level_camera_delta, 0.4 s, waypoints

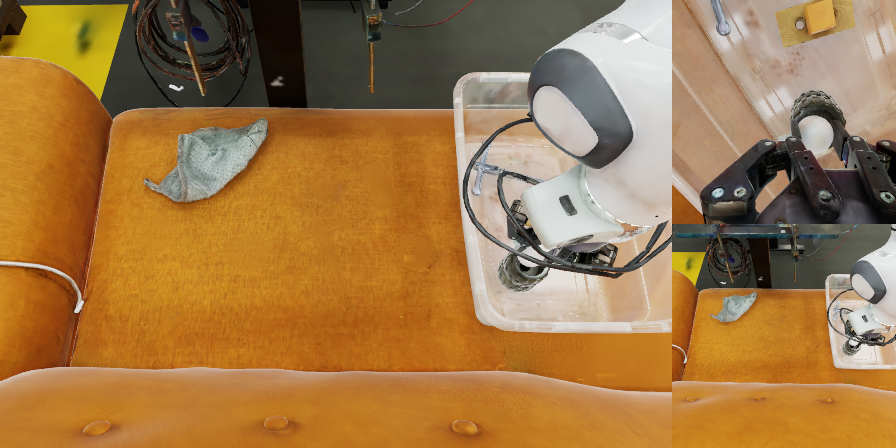R 279 567 232, -1 100 8, 86 4 -50, 35. Camera 657, 0 90 44, 100 0 0

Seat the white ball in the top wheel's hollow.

R504505494498499498489
